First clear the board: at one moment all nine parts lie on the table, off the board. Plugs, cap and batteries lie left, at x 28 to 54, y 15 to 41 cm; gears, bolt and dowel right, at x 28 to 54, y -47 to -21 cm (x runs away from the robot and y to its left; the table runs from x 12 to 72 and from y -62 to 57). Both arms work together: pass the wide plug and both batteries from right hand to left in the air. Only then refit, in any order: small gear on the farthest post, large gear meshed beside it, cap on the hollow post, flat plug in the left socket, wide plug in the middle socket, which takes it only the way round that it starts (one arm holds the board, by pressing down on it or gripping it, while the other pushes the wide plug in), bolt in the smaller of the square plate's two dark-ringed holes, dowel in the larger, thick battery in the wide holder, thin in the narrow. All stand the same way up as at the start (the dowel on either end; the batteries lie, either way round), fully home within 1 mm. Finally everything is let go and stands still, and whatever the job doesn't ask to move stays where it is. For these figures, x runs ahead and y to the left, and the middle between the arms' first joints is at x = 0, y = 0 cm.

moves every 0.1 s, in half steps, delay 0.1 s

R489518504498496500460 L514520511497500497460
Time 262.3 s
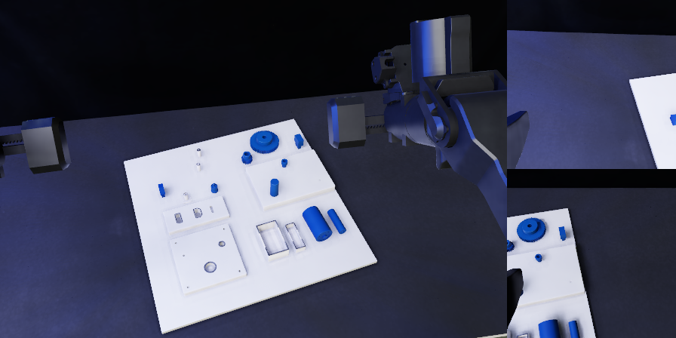C549 R546615374495566575600498509086 L421612359491564576599496515087

R476534507496492499460 L528538522493500494460
R454564515490486498466 L553574540486498491460
R439586520486482497488 L569596551482496490482
R428604522484480497507 L581612560479494492500
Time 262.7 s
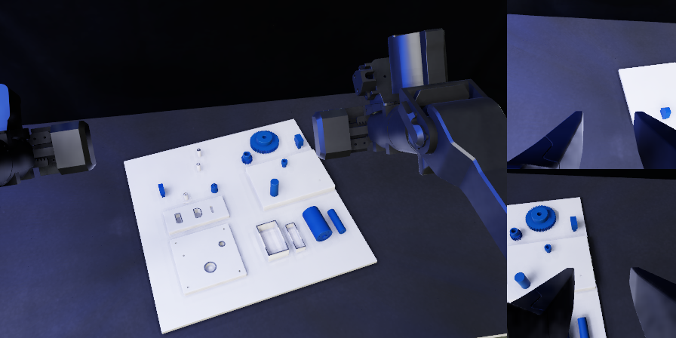C549 R538627376489571570598497518039 L431625366494571570598493516031

R424610523484480497500 L582614565479492493500
R423612525484480497500 L582616565480488496500
R423612527484482497500 L582616565484486499500
R430602524487484495500 L577608561485484501500
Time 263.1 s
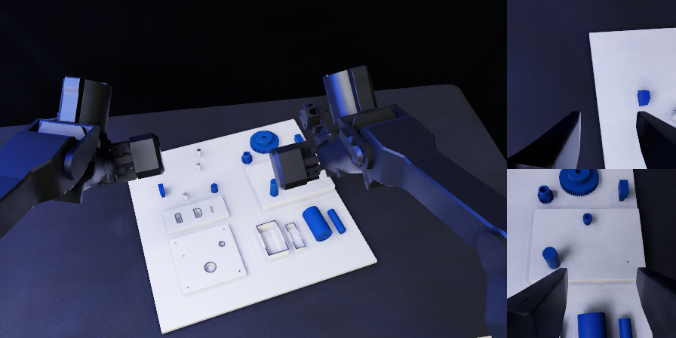C549 R523649381483578560595497531037 L447649378490580559597493525031

R432594520489486496500 L573602560487484503500
R454566515493490496500 L550576543493488503500
R467544509494492499500 L531554529497492503500
R485518505 L511524515
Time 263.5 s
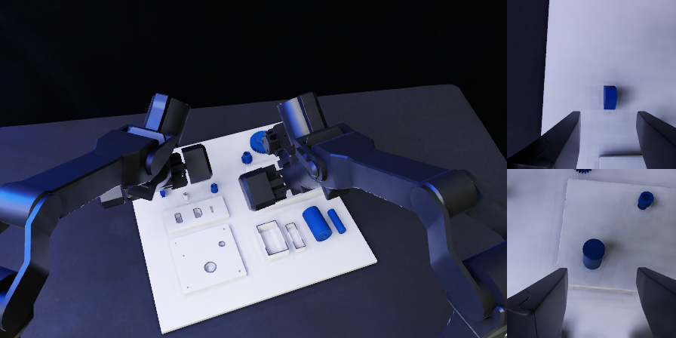C549 R513664384481583553592496539037 L458666386484583553594498533031

R493504503 L503506507
hold
hold
hold
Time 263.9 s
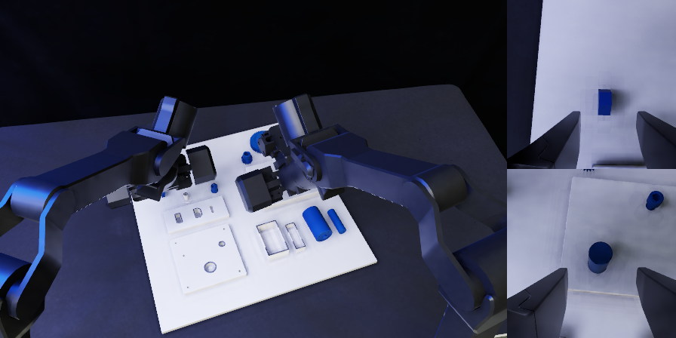C549 R512665384480583552592496540037 L458667387483583553594498534031

hold
R496516509 L498514510500502500500
R494534517 L496530520500506500500
R492546521 L495542523
R491548523500502500500 L493544523
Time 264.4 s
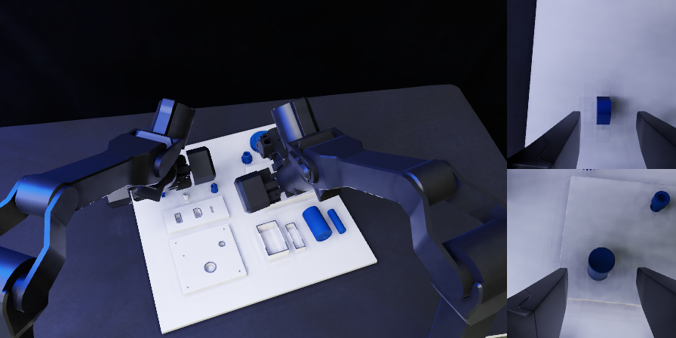C549 R512669386480583553592497540037 L458671389484583553595498532031

R492540517 L494536517
R494528511 L498524512
R497512505 L501512504
R500504502 L500504502
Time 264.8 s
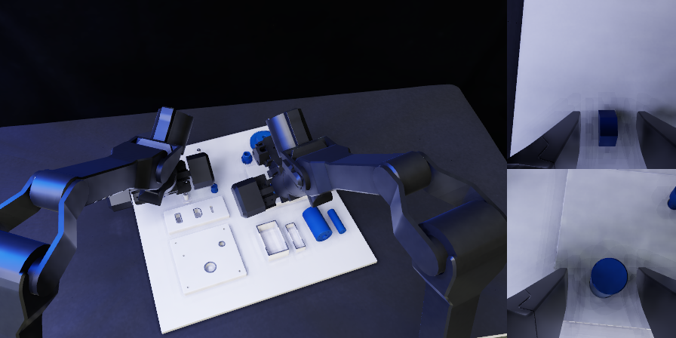C549 R510676389480583552592497540037 L457677392484583553595498532031

hold
hold
R502500500500500500472 L500502500500502500476
R502500500500500500472 L500500500502502500476
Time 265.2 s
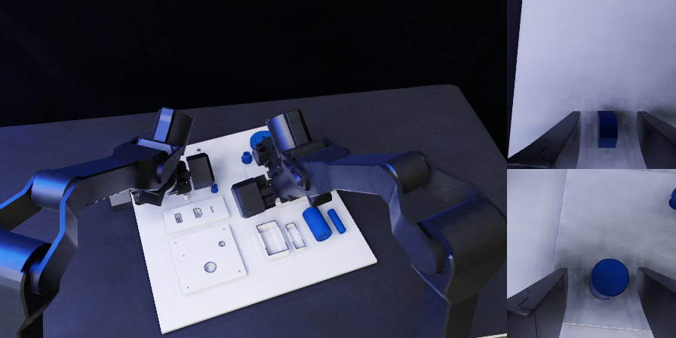C549 R510676389480583552592497540025 L457677392484583553595498531018

R500500500500500500484 L500500498500500500488
hold
hold
hold
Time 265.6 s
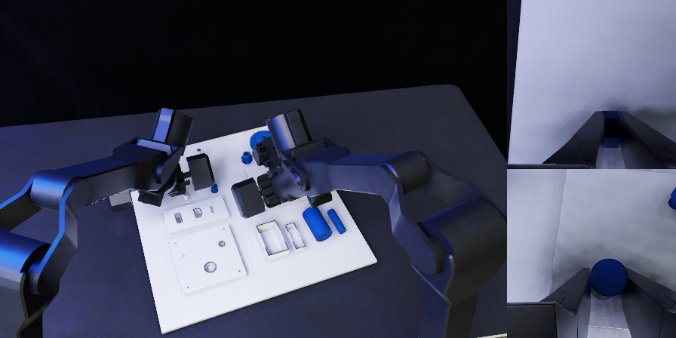C549 R510676389480583552592497540013 L457677392484583553595498531007

R500500500500500500506
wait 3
R500482500 L500484500
R498464500 L500466500
R508442502500502500500 L494444501
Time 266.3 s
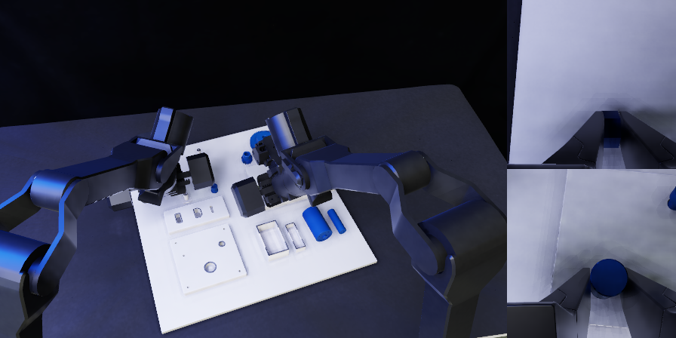C549 R510673389480583552592497540013 L457675392484583553595498531007

R518430504500504500500 L488432499
R555450518502514500500 L455450501498508500500
R586474527502524500500 L428472501496514499500
R619494536500532500500 L393492504496520501500
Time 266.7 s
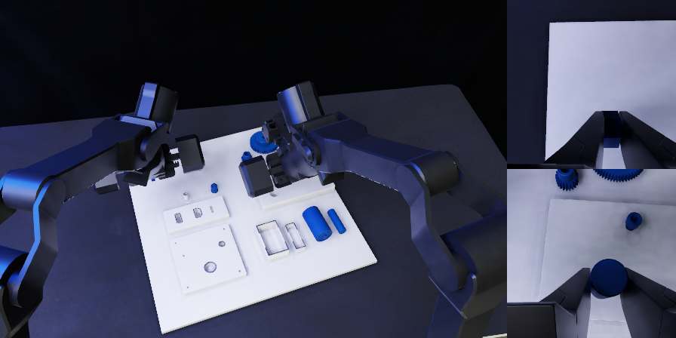C549 R517664391484583554594497534013 L451665393486584553596498528007

R633494540500534500500 L374494506500522502500
R638494544500536500500 L382504506502522502500
R638496542500536500500 L397512505503520503500
R636496541500534500500 L440536504504514501500
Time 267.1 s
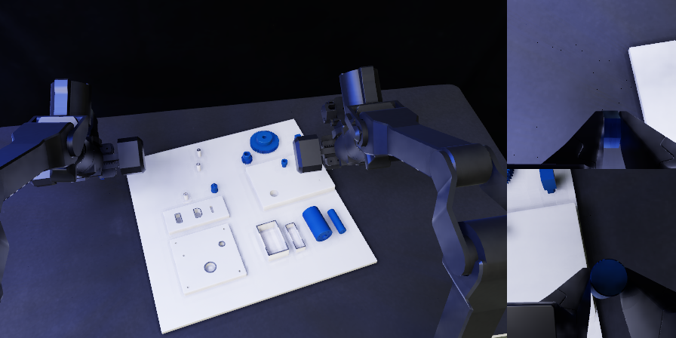C549 R546663400499583556600497507013 L426665394495584554599498513007

R638496542500534500500 L469558502502508500500
R625502539500528500500 L494564501
R613508534502526500500 L498554502
R573534524500516500500 L500536502
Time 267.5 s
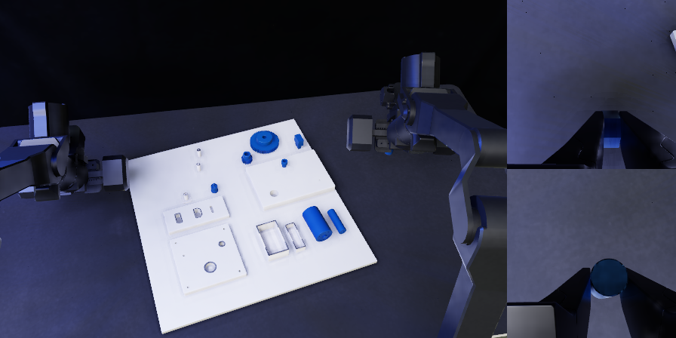C549 R569664407510583555599497487013 L422675393496583555600498510007

R540556513500508500500 L500522502
R513564505 L502510500
R506558501
R500538502
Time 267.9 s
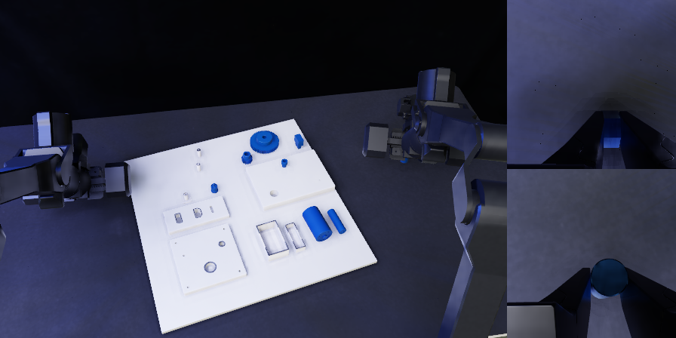C549 R577675409513583554598497482013 L422679394496583556600498510007

R498524502
R498510500
hold
hold
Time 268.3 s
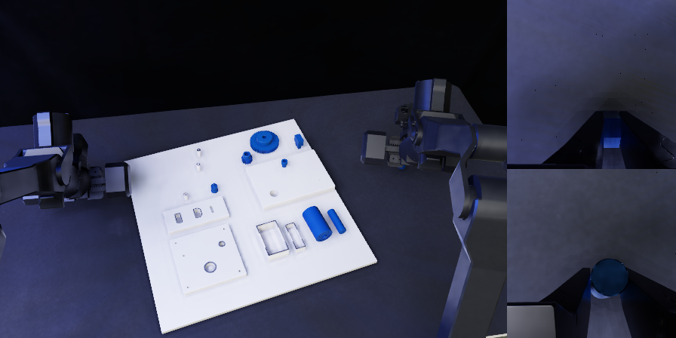C549 R577678409513583555598497482013 L422679394496583556600498510007

hold
hold
R500502498500500500523
R500502500500500500523
R500500500500500500514
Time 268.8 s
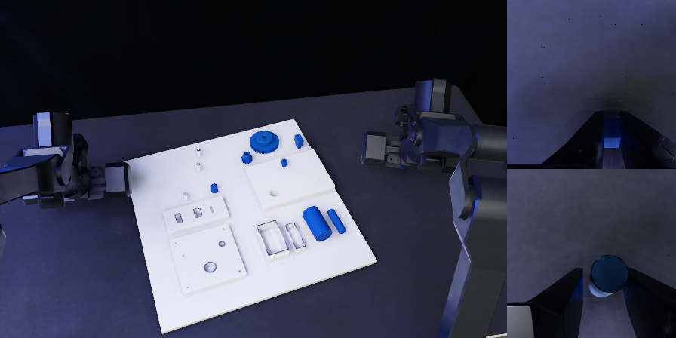C549 R577678409513583554598497482039 L422679394496583556600498510007

R502496502
hold
hold
hold
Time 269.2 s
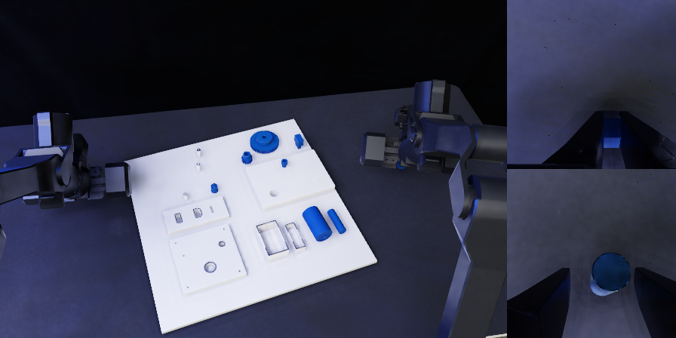C549 R577678409513583554598497482035 L422679394496583556600498510007

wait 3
R498480491
R498462481
R481444473500496500500
R466438468500494500500
R426458474502484498500
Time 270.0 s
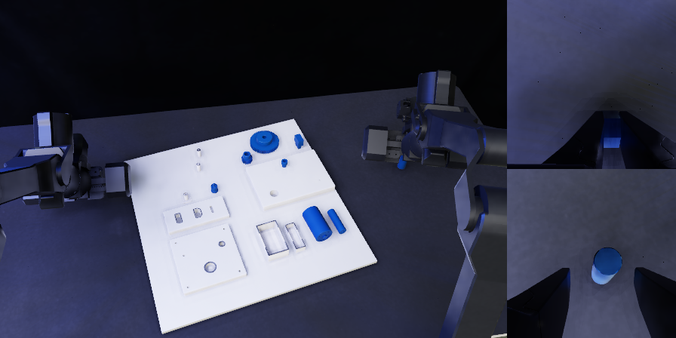C549 R573668405512582555599497484035 L422679394496583556600498510007

R395482482504476499500
R371500489504468501500
R367502492504468501500
R363502491506466501500
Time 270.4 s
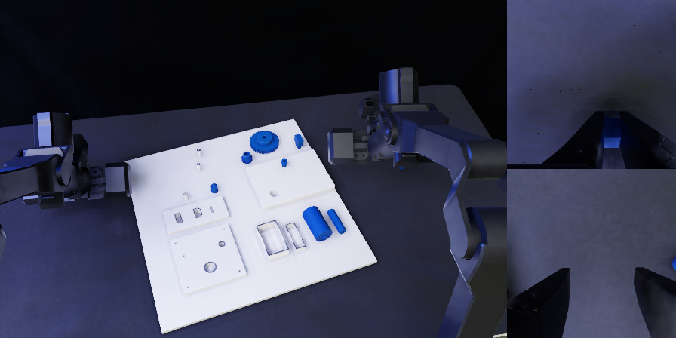C549 R554665403503581559600497500035 L422679394496583556600498510007

R361502491506466501500
R373502491504470499500
R383502494504474501500
R415502494504480501500
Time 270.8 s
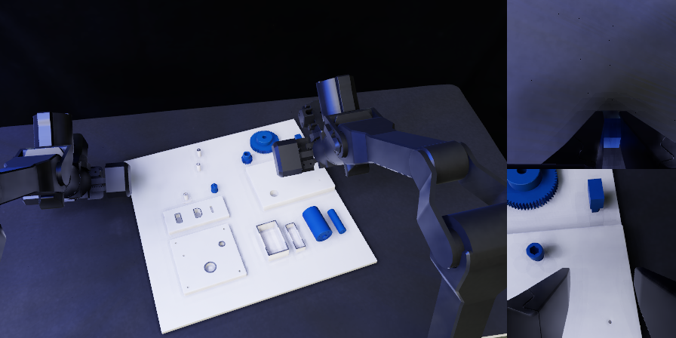C549 R524666401487578561597497525035 L422679394496583556600498510007

R444502496502486500500
R478502499
R494502499
R502504500
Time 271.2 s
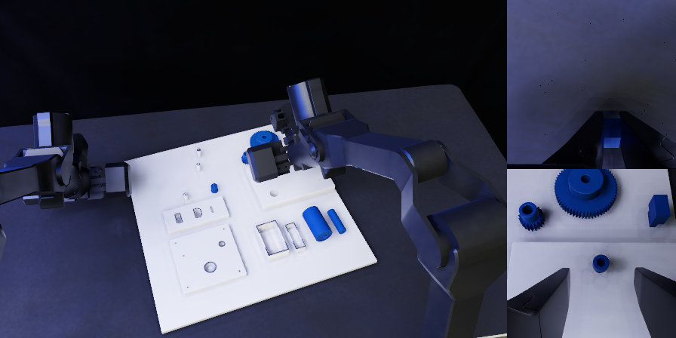C549 R517666401483578561595497530035 L422679394496583556600498510007

hold
hold
hold
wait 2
R498518508 L500500500500500500523
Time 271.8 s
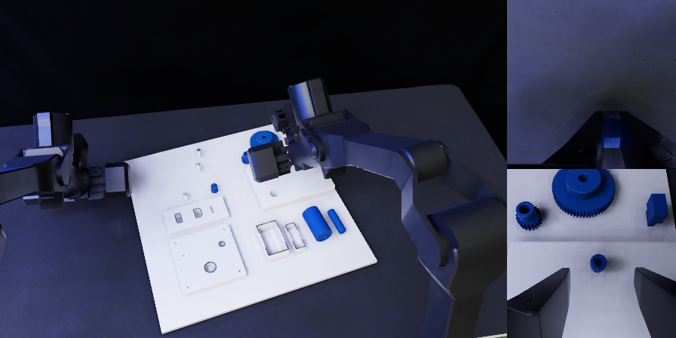C549 R518666401483578561595497530035 L422679394496583556600498510007

R494534517 L498500500500500500523
R491544525 L500500500500500500515
R490544527
R492536521 L500478492
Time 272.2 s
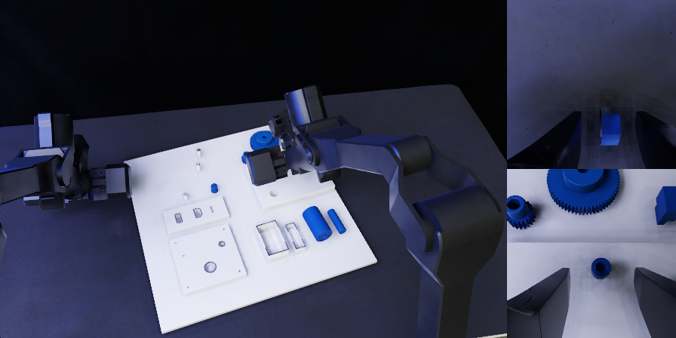C549 R516674405484578560595497530035 L422680393496583555600498509029

R495526515 L502456482
R496512509 L516436471502504500500
R497504503 L528426465502506500500
L567448475502516500500
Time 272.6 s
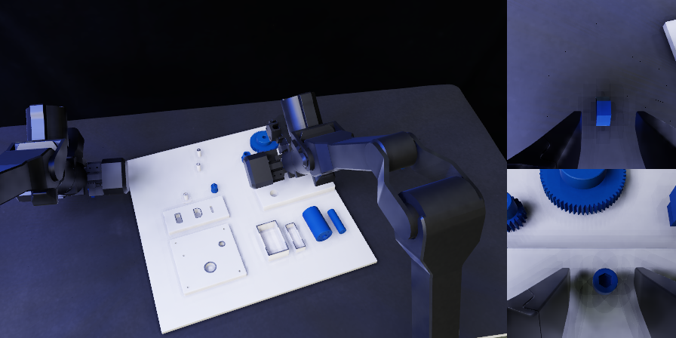C549 R516678407484578561595497530035 L424670390497583556600498508029

L599472486504524499500
L628492492506530499500
L640494495506532499500
L644496498508532500500
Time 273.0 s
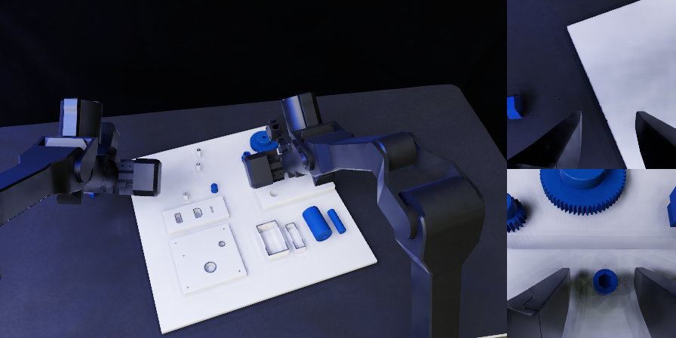C549 R516678407484578561595497530035 L448665386509581558599498488029

L644496498509534498500
L633502500507530497500
L622504503505526497500
L582516509504516499500
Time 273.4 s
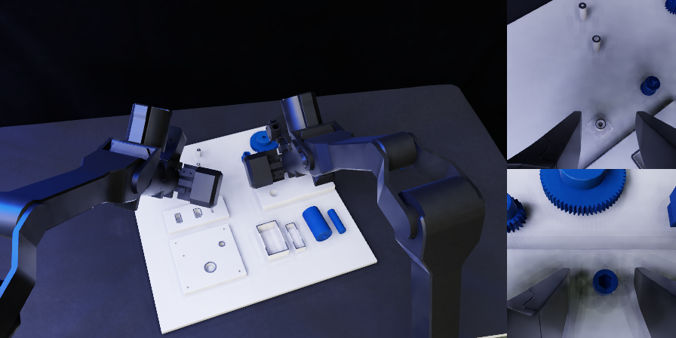C549 R516678407484578561595497530035 L475666386522578558594498467029

L546522514502508500500
L516516512
L505504503
L500496502
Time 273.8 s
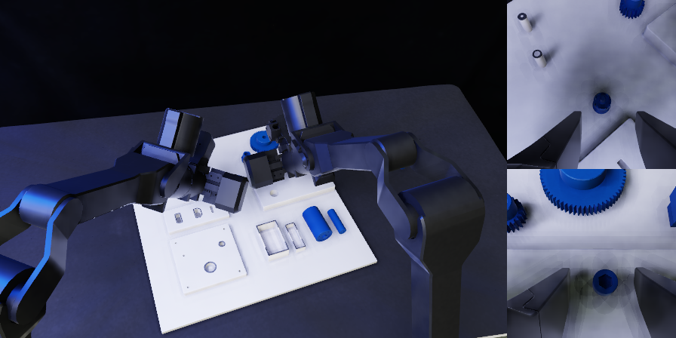C549 R516678407484578561595497530035 L481669387524578557593498463029

hold
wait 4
R500498500500502500472
R502500498500502500472
R500500500500500500485
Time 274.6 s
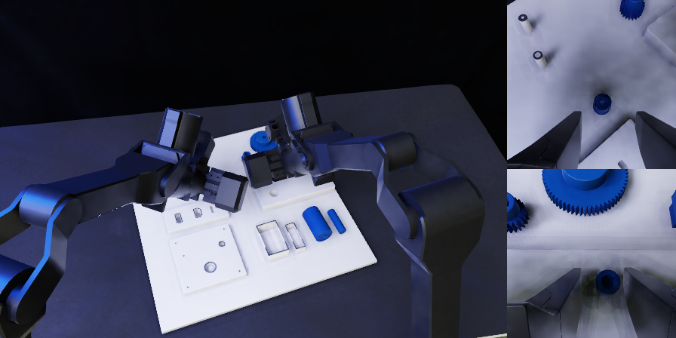C549 R515677407484578561595497530010 L480669387524578558593498464029

hold
hold
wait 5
R500478500
R500456498
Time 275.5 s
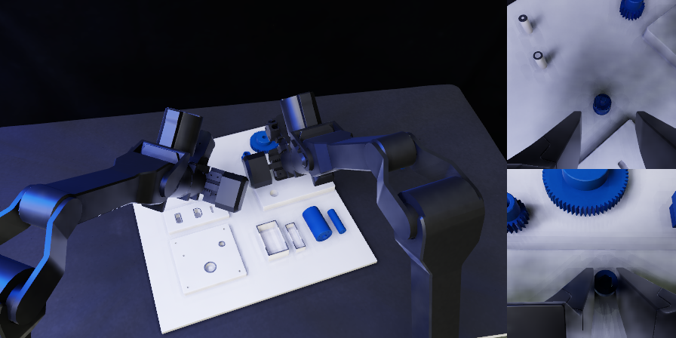C549 R516677406483578560595497530010 L480669387524578558593498464029

R515438495500502500500
R528432492502506500500
R572456477500514500500
R607480466500522500500
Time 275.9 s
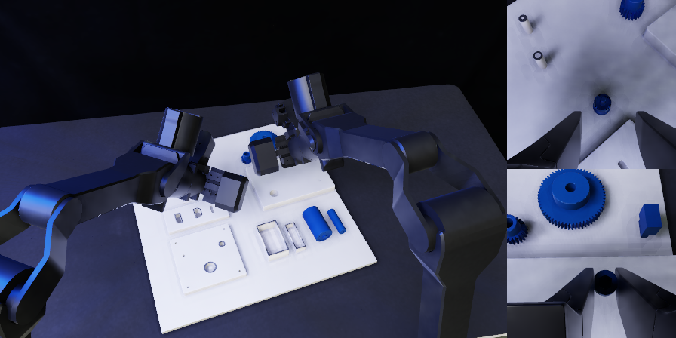C549 R522665404486578561596497526010 L480669387524578558593498464029

R634498455500530500500
R641498452502532500500
R645496453502536500500
R645498451500538500500
